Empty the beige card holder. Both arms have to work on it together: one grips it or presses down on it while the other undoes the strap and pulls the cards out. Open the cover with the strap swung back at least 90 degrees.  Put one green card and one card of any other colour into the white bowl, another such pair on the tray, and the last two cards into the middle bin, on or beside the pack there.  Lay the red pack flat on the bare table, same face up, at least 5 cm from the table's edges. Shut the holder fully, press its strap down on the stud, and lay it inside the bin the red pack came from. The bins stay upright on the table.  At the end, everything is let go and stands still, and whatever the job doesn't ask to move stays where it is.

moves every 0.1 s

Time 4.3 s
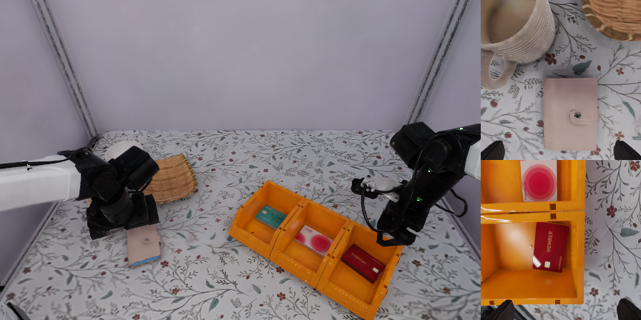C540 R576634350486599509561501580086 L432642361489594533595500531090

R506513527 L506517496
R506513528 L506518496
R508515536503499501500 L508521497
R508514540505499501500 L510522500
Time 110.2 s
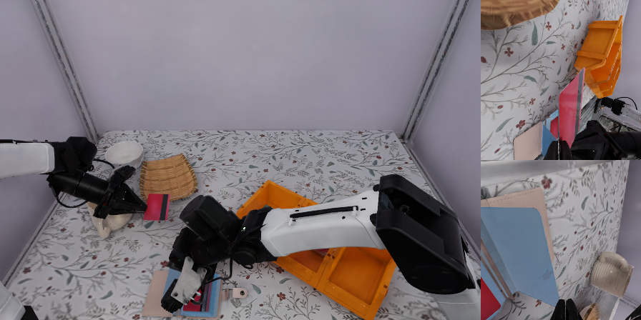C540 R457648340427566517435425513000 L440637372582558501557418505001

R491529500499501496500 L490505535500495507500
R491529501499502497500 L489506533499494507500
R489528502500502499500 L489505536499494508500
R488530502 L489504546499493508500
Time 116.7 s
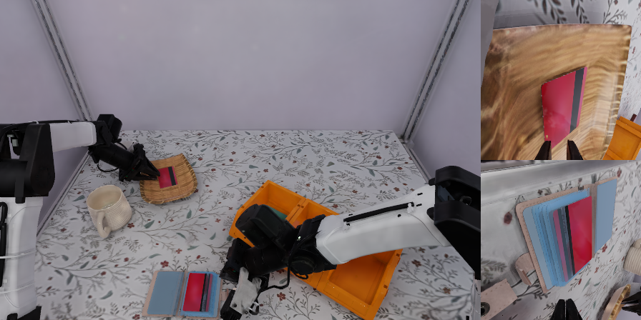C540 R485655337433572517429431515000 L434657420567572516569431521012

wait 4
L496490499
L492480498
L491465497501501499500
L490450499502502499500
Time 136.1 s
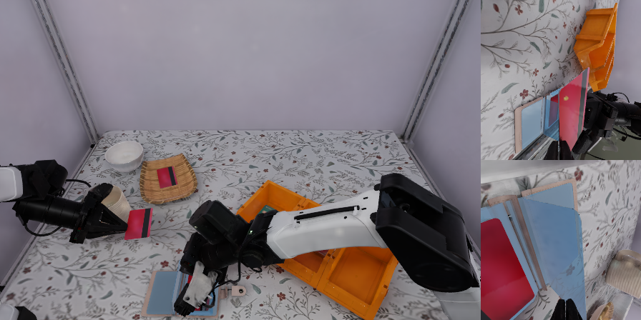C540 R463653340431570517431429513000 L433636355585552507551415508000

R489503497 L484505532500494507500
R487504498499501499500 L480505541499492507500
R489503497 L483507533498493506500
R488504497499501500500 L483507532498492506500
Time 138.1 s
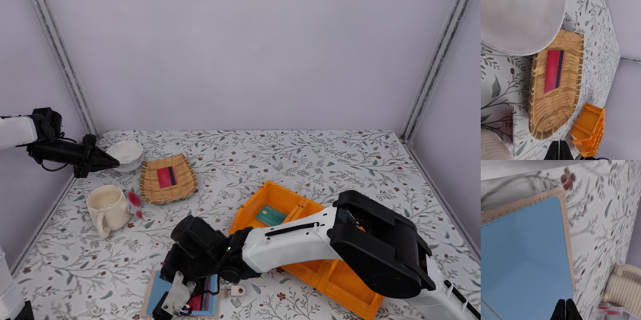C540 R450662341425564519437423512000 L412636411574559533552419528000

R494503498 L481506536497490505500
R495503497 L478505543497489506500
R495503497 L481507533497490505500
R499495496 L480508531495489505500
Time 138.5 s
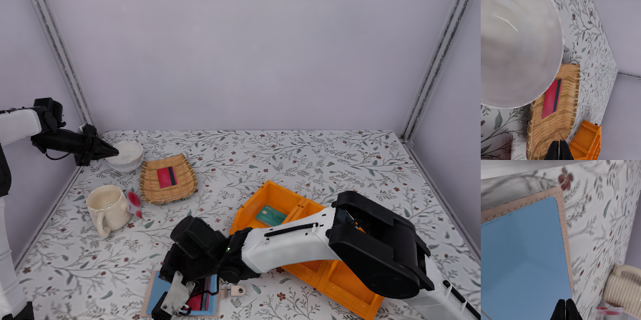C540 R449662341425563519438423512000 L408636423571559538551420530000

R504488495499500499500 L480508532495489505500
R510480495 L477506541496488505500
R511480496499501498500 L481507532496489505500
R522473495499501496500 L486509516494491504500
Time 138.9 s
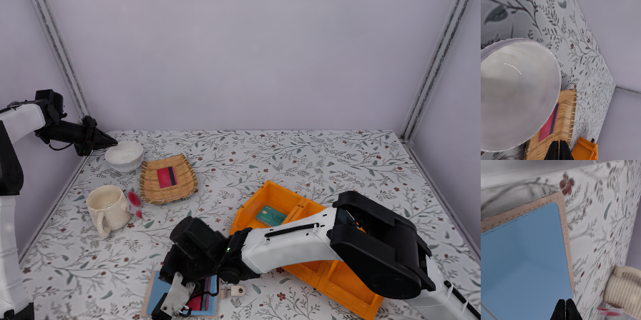C540 R450661340426565518437424513000 L403636434567560543550420533000

R530465495499500496500 L491509503494494504500
R542467495499500495500 L494506500495495504500
R548470498499500496500 L494506500496496504500
R546479500500500496500 L494507500497496504500
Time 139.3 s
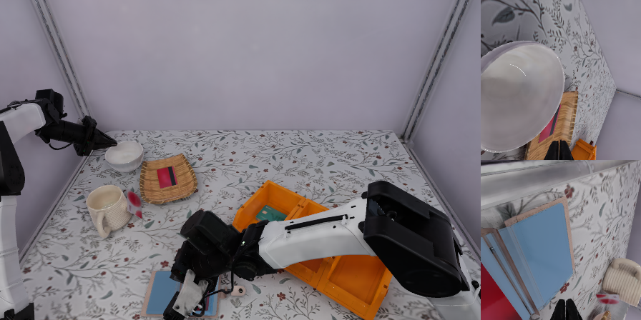C540 R460654337428568517434426514000 L403636434566562543550421537000

R549487504500500495500 L494506501497496504500
R547490505500500495500 L495505501498497503500
R546491502499499496500 L497504501499498502500
R533488501500498498500 L499502500
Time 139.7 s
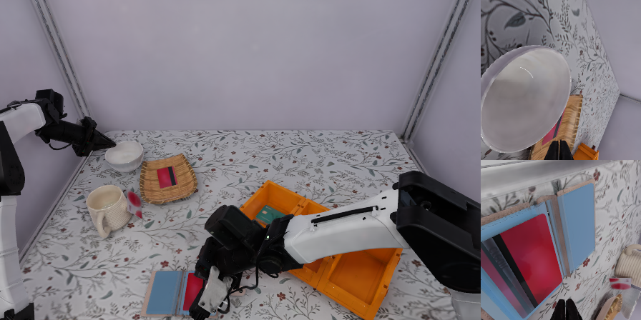C540 R472654338432571518431430516000 L401637435563564543551424540000

R527491500
R523495499
R523499499500498499500
R519496501
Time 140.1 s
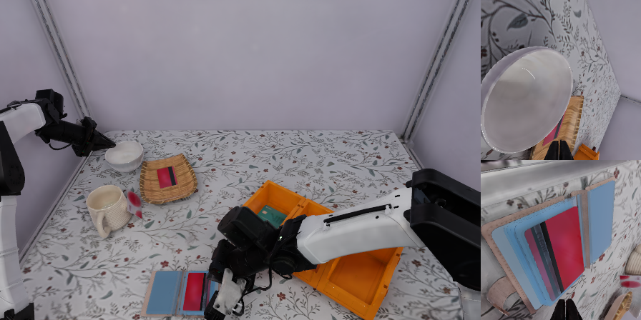C540 R479657337435574517428433517000 L401637435562565544551424540000

R514490502501498502500
R513489502501498503500
R512488502501498503500
R512490502502498503500 L501498501
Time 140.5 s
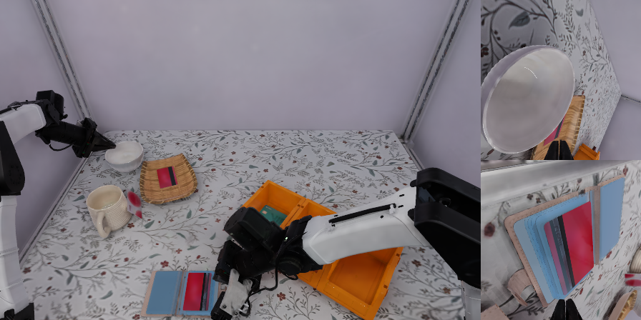C540 R482658337435574517428433517000 L401638434563565543551424540000

R512490502502498503500 L501497501
R510489502502498503500 L501497501
R507487502501498503500 L501498501
R504486502501498504500 L501498500
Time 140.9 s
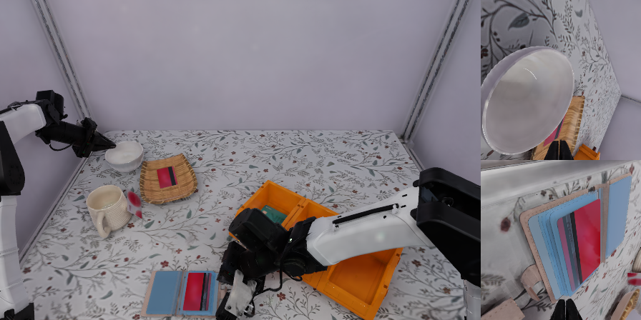C540 R483658337435574516427433517000 L401638435562565544551424540000

R503486502501498503500 L501498500
R504487502501499503500 L501498500
R504487502501499503500 L501498500
R504489502 L501498500
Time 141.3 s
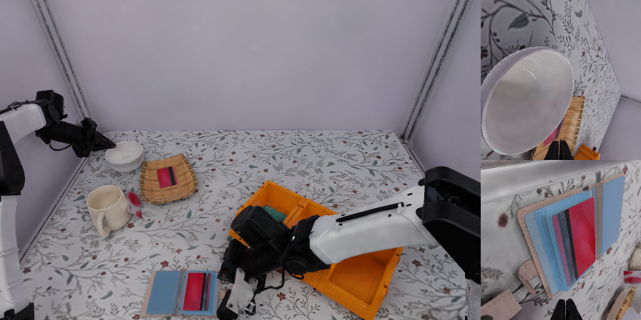C540 R484656337434573517429432516000 L401638435562565544551424540000

R502493500 L501498500
L501498500
R501503498 L501498500
R501503499 L501498500
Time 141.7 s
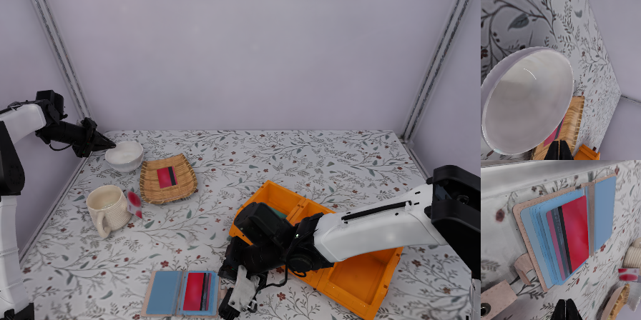C540 R484655338433572516430431515000 L401638435562565544551424540000

R500502500 L501498500
L501498500
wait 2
L498507500
L496515500
L494522500
L493527500
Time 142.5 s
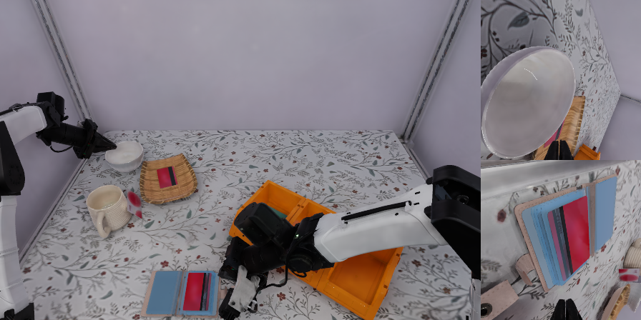C540 R484655337433572516429431515000 L401640435563564544551423540000

L491527500
L491523501
L492524501
L493524500
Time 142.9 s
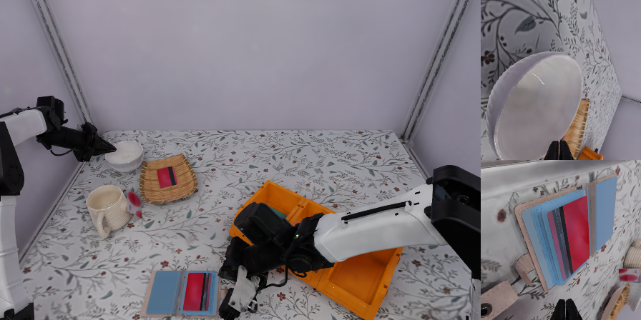C540 R484655337433572516429431515000 L400642435563564545551423539000

L494525500
L493526499
L492527499
L492526498
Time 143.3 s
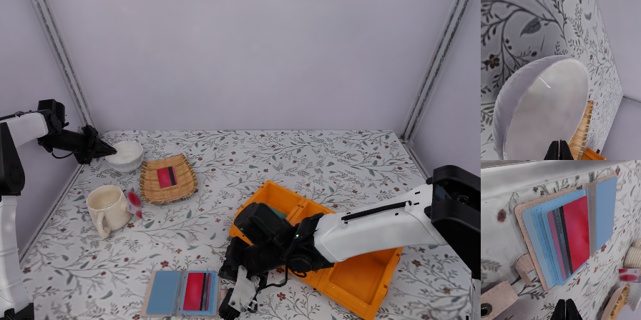C540 R484655337433572516429431515000 L400645435563564545551423539000

L493523498
L495519498
L496517499
L496516498
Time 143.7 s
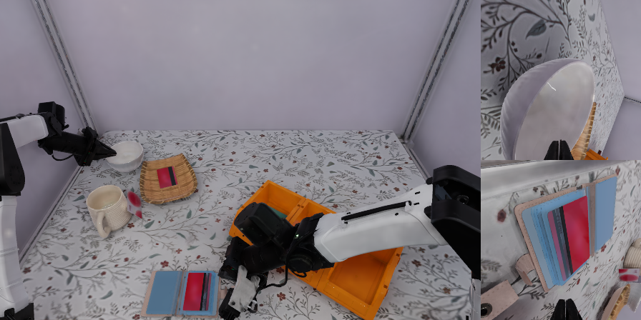C540 R484655337433572516429431515000 L399647435563564545551423538000

L496515498
L497511498
L498504500
hold
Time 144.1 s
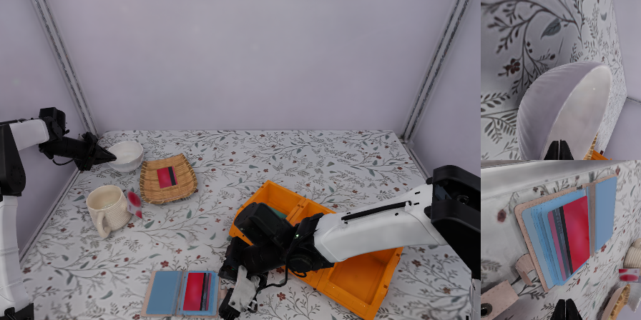C540 R484655337433572516429431515000 L398650435563564543551423540000

L501498500
hold
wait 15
L502486498498503506500
L504474497497506511500
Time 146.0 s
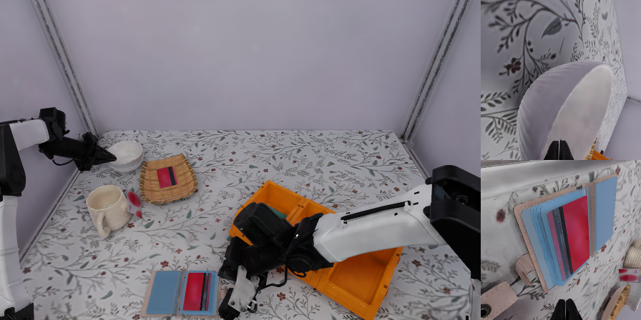C540 R484655338433572516429431515000 L398649434563565543552424540000

L507469493496509517514
L510472490496511520506
L515491480492512522500
L514501474490512523500
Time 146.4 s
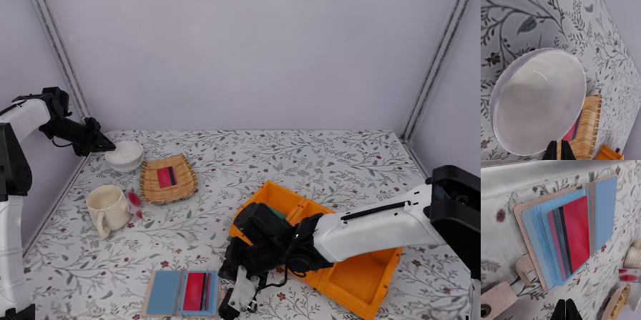C540 R484655338433572516429431515000 L402640433555575536567435535003

L511504473491512525506
L509502475493512525506
L508496477495513526506
L508490479497513526500
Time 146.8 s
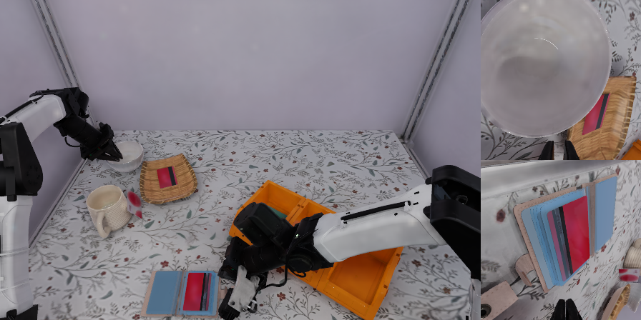C540 R484655338433572516429431515000 L407644426541588522583453531008

L507487480498513527505
L507486480498513527500
L506488480497513527505
L505490480497512526500
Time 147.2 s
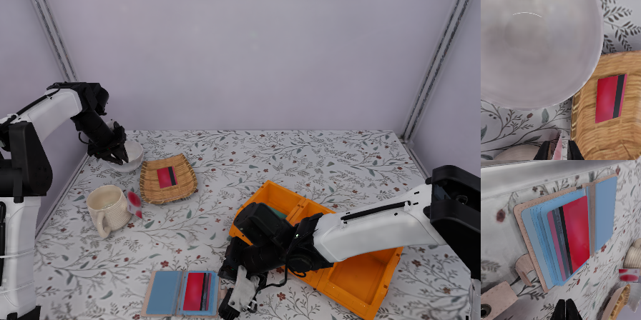C540 R484655338433572516429431515000 L413643420523596515594474520014

L504491480497512526505
L503491479497512527500
L502493477496512526500
L501497476496511525500
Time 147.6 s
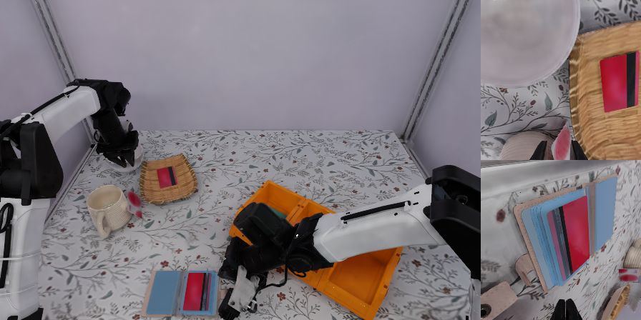C540 R484655338433572516429431515000 L418642415505599511600495508018

L498499479496508521500
L494500482497506518500
L493499487498505515500
L493498488499504513500
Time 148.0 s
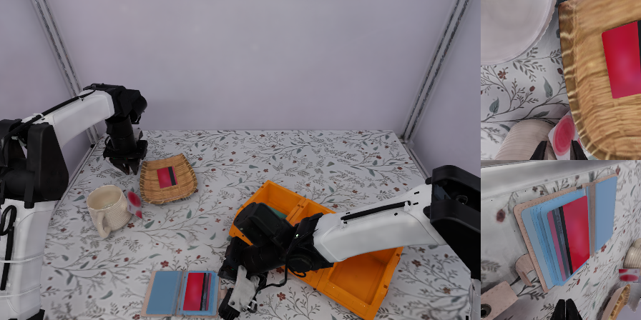C540 R484655338433572516429431515000 L420645409492599507600508500018

L493497491499504511500
L495497492500504510500
L496497493500504510500
L498497492500504510500
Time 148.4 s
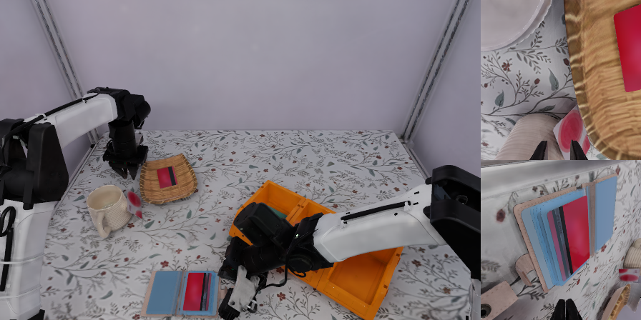C540 R484655338433572516429431515000 L420646406485599504599515497018

L498496496501504508500
L496494499502502507500
L494493501503501505500
L494492502503501505500
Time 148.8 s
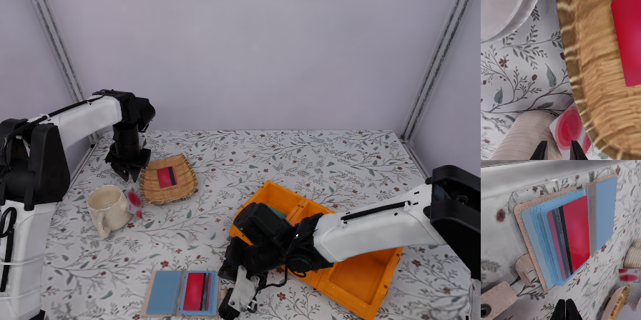C540 R484655338433572516429431515000 L420647405483598504598518495018

L494492502503501504500
L495492503503501504500
L495494503502501503500
L497496502
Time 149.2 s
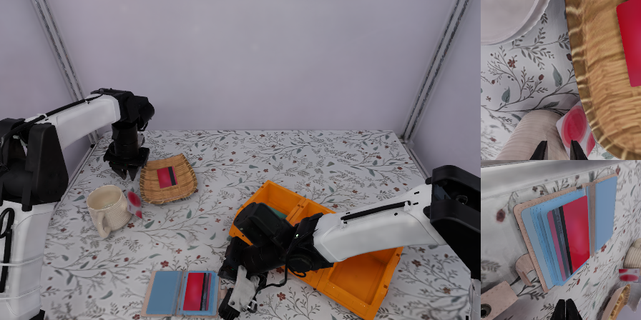C540 R484655338433572516429431515000 L419645405480598506598520495018

L498498501
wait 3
L501499501
L501499502
L501499501
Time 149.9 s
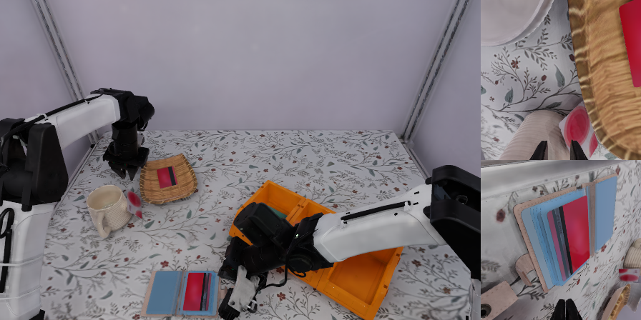C540 R484655338433572516429431515000 L419645405479598506598521494018

L501499501
hold
hold
L498508497494500503500
L496515495489500506500
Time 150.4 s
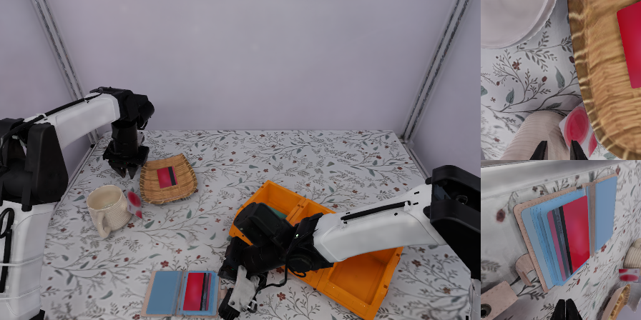C540 R484655338433572516429431515000 L419643406479598508598521495018

L495518493487501507500
L493531487483500508500
L492535481482500507500
L493528484485500506500
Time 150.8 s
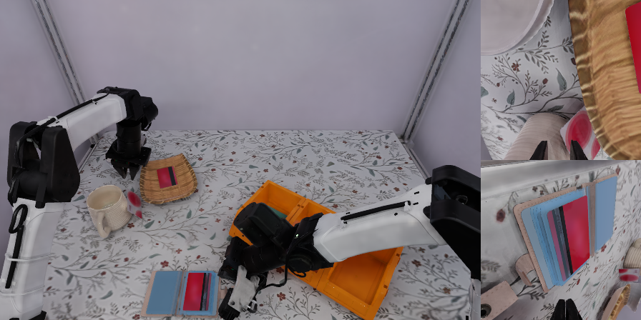C540 R484655338433572516429431515000 L418647407475597500597525493018

L494523487488499505500
L495521489489499504500
L495522490490499503500
L495525489489499503500
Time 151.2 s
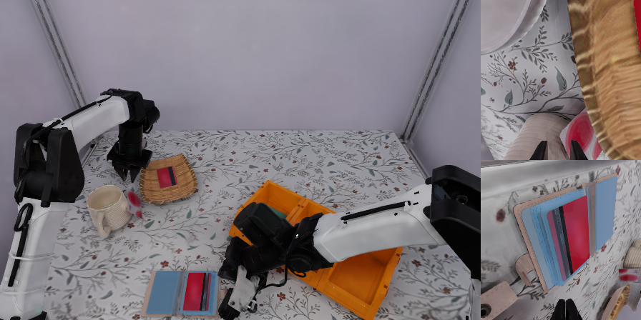C540 R484655338433572516429431515000 L418649406474597497596525492018

L495526489489499503500
L496525489489499503500
L496522489490499503500
L497519488491499503500
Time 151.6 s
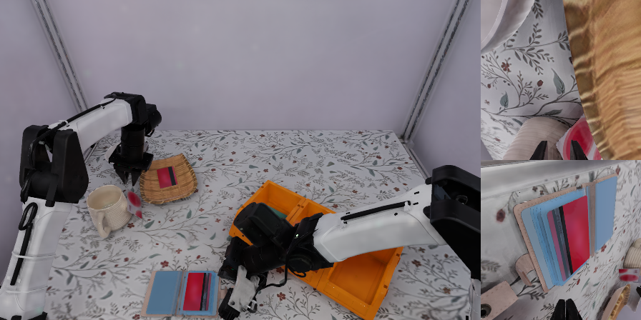C540 R484655338433572516429431515000 L418652406473596495596526491018

L497516489492499502500
L497516489492499502500
L496516489492499502500
L497516489492499502500
L498514490493499502500
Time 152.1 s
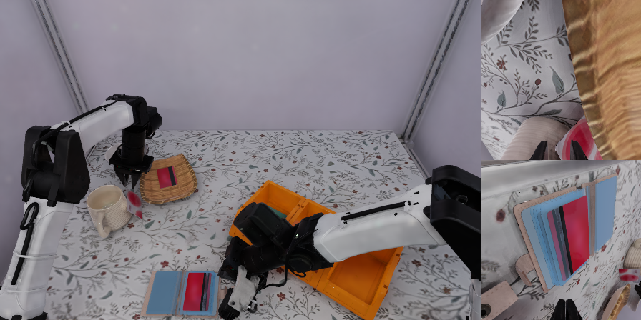C540 R484655338433572516429431515000 L418654405473596491596527490018

L498510493495499502500
L499504496
L499500498
hold
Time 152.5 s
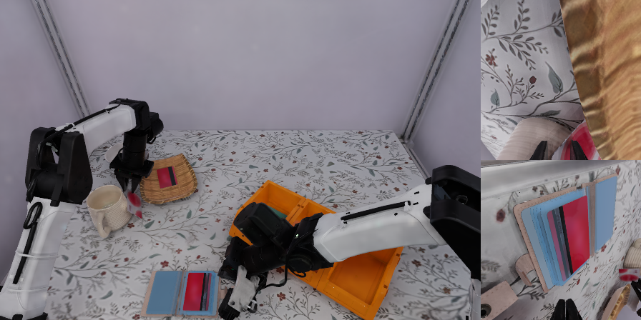C540 R484655338433572516429431515000 L417656403471595487596527490018

hold
hold
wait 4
L501498501500497496500
L503497501501494492500
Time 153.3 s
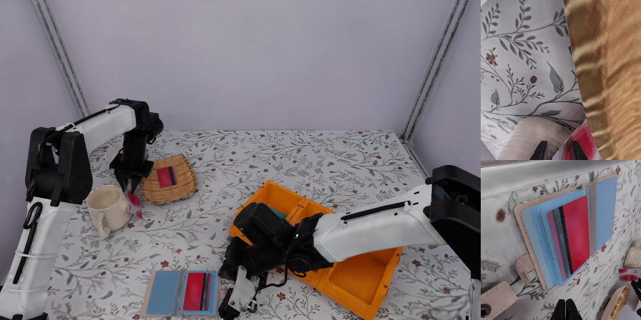C540 R484655338433572516429431515000 L417656403471595487596528491018

L506496501501491488500
L507495502501488485500
L507493503502486483495
L507492504503486482495
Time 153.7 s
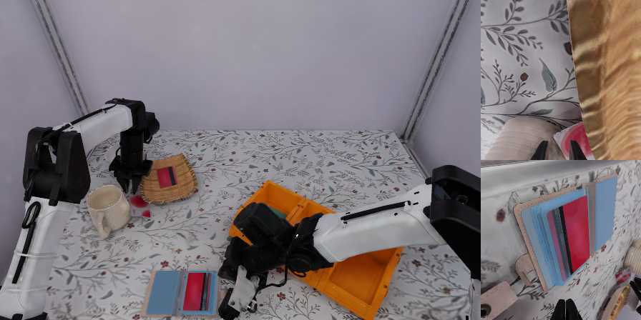C540 R484655338433572516429431515000 L418657402481597483598519499015

L509491505504486482494
L511489506505486482500
L512488507507486481500
L513487508508486481500
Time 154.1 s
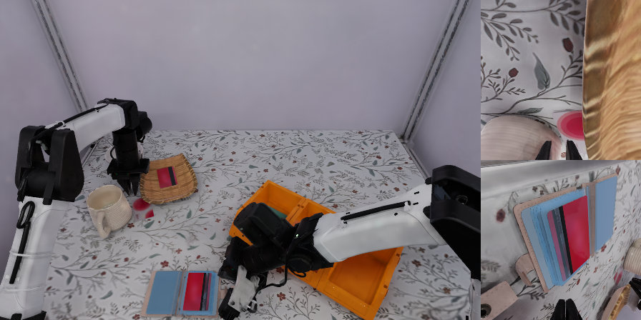C540 R484655338433572516429431515000 L420658401495598482599507511011

L510487508507489485500
L508487511507492489500
L507489511506495492495
L505490509505497493495
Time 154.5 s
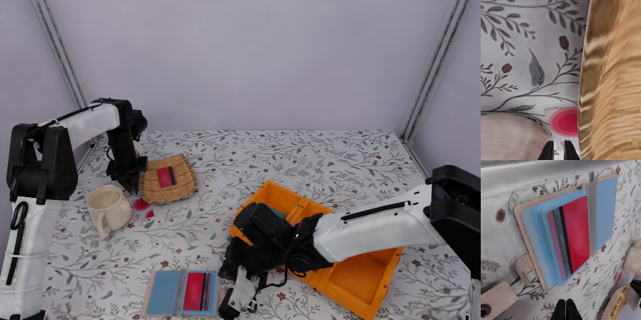C540 R484655338433572516429431515000 L421657402502599484598501518005

L504490508505498494495
L503490508505498494500
L502490507505499495500
L500492505503499497500
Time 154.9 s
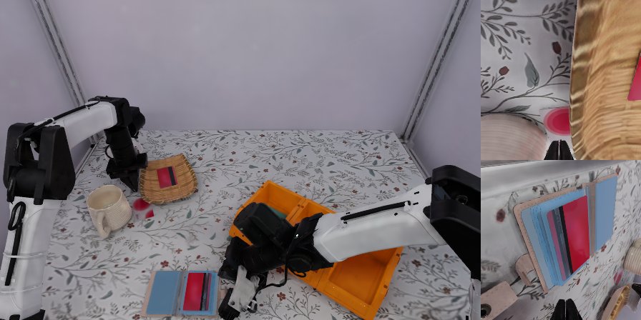C540 R484655338433572516429431515000 L422655403507599487598496519000

L500496503
hold
L501502500
L501502500
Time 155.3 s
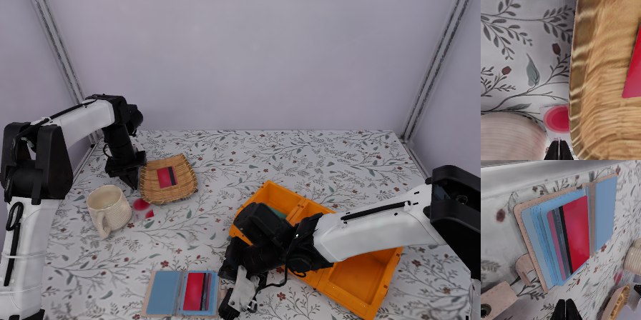C540 R484655338433572516429431515000 L422654404508599488598494520000

L500502500
hold
L500502500
hold
L500502500
L500503500
L500503499
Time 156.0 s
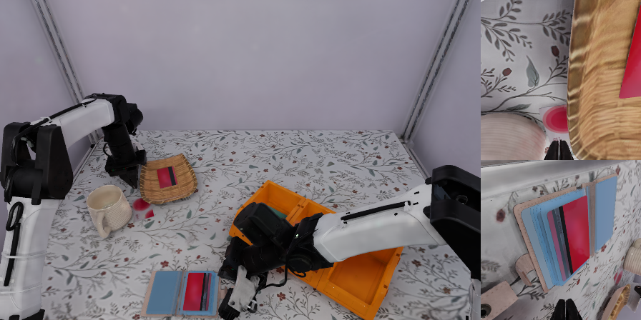C540 R484655338433572516429431515000 L422653404508599489598494520000

L500504498
L500504498
L500504498
L500504498
L500504498
L500502498
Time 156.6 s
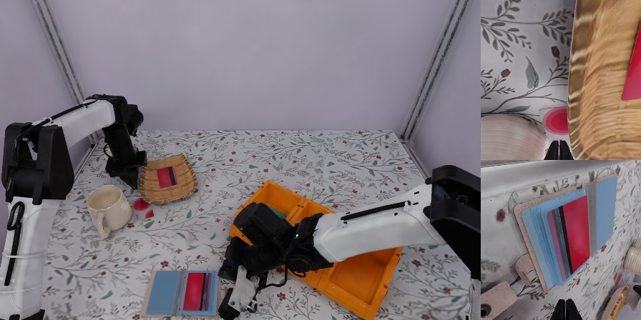C540 R484655338433572516429431515000 L422654404508599488598494520000

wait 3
L504491499504496503500
L508482499508492505500
L511482495512487507500
L515478494518485509500
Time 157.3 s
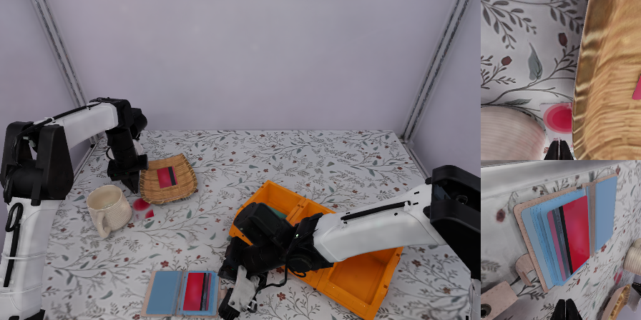C540 R484655338433572516429431515000 L423655400503599488597500525000

L515477495523482509500
L514480498525480510500
L512485501526479510500
L511489501526478510500
